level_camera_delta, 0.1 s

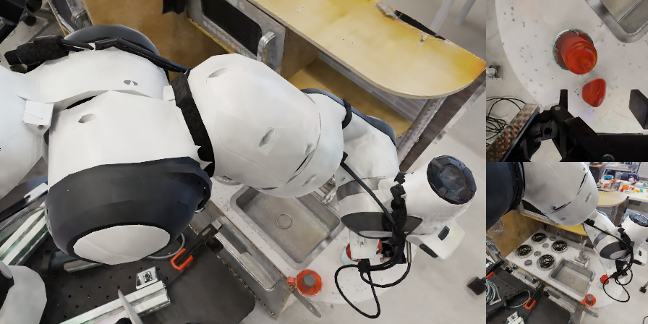R 286 783 269, 2 99 12, 0 -12 99, 64. Camera 897, 0 87 50, 100 0 0

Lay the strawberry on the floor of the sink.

R519513508505505502501
